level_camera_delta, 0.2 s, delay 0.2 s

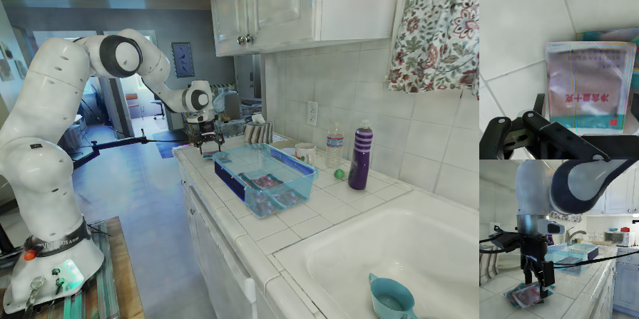R -174 408 1090, 2 100 -5, 99 -1 11, 88. Camera 438, -3 38 92, 100 7 0

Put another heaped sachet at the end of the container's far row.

R501503505501499501501
